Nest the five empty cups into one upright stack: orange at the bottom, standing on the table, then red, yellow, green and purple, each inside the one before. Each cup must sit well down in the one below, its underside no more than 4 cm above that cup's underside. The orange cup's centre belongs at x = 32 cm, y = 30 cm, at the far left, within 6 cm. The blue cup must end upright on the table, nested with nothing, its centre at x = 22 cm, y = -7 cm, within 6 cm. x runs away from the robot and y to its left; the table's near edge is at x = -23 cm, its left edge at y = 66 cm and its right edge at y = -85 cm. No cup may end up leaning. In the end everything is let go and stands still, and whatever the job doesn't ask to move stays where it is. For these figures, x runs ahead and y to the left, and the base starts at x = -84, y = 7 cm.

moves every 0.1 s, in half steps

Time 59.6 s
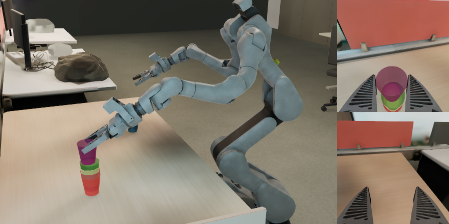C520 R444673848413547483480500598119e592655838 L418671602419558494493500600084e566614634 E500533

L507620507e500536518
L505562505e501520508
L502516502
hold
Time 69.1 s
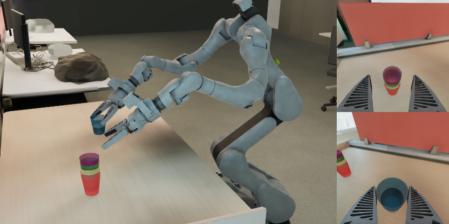C520 R412678696437558448436499577086e529637790 L436663604419558494493500600109e585617631 E500533

R496494500
R498494500
R498494500
R498496500
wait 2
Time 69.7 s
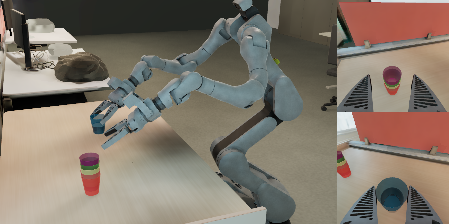C520 R412677696437557448436499577086e529637790 L436663604419558494493500600109e585617631 E500533

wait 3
R498516498e502502498
R497554496e508506497
R499600496500500498490e517512494
R502624500e521516491
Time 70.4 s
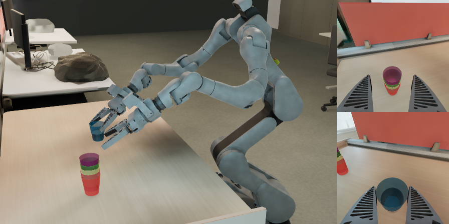C520 R411689695437557448436500577086e530638790 L436663604419558494493500600109e585617631 E500533

R507618505e521516491
R510584503e517512494
R508538501e506504497
R504510499
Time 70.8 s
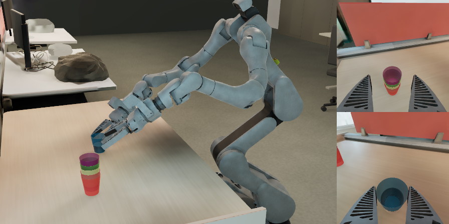C520 R411702696437557448436500577086e533640789 L436663604419558494493500600109e585617631 E500533

R502504498
R502502498
R504504499
R504504499
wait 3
R500500500502500500525
R500500500502500502525
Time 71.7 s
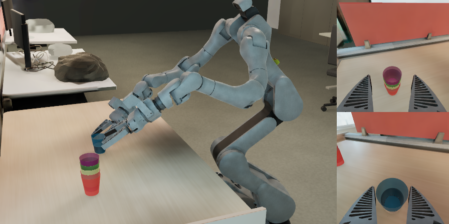C520 R412703696437557448436500577100e533640789 L436663604419558494493500600109e585617631 E500533

R500488500502500502517
R500476502
R518462518
R534450534
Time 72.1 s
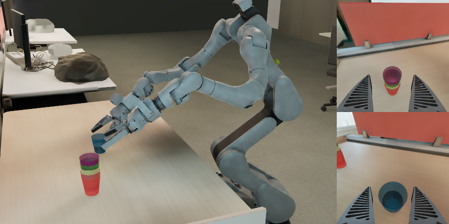C520 R414696697436557448436499577109e534642792 L436663604419558494493500600109e585617631 E500533

R545452542
R547454542
R547454542
R547454542
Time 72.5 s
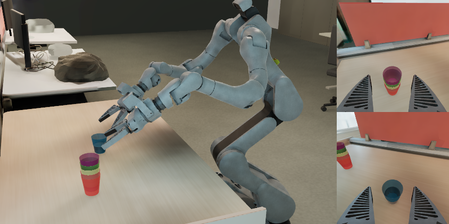C520 R423685704436557448436499577109e538647801 L436663604419558494493500600109e585617631 E500533

R531476526
R513496510
R503504504
hold
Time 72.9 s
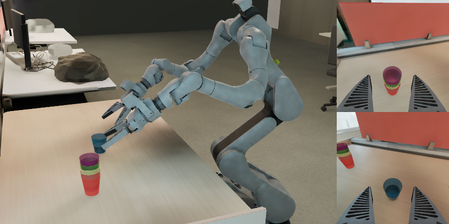C520 R425683706436557448436499577109e539648803 L436663604419558494493500600109e585617631 E500533

hold
hold
hold
hold
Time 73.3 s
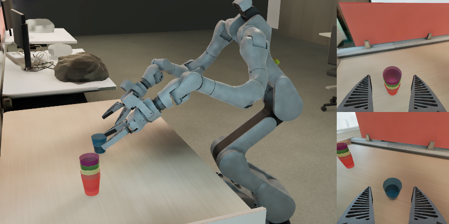C520 R425683707436557448436499577109e539648803 L436663604419558494493500600109e585617631 E500533

hold
hold
hold
hold
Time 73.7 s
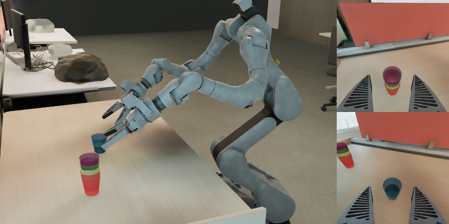C520 R425683707436557448436499577109e539648803 L436663604419558494493500600109e585617631 E500533

hold
hold
hold
hold
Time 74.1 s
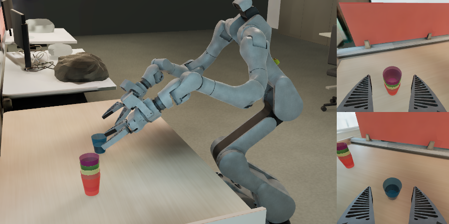C520 R425683707436557448436499577109e539648803 L436663604419558494493500600109e585617631 E500533

done
